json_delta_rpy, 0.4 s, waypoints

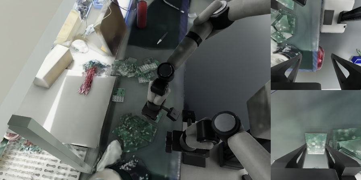R 418 22 18, 0 1 -100, 34 94 1, 54. L 295 192 140, -3 2 -100, -100 -4 3, 89. Camera 435 379 821, 9 -50 -86, -98 -18 0

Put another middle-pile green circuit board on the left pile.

{"right": {"position": {"x": 1.8, "y": -9.8, "z": 40.0}, "rotation": {"roll": -0.5, "pitch": 0.5, "yaw": -0.6}, "grip": 0.73}, "left": {"position": {"x": 2.3, "y": -1.6, "z": 0.0}}}
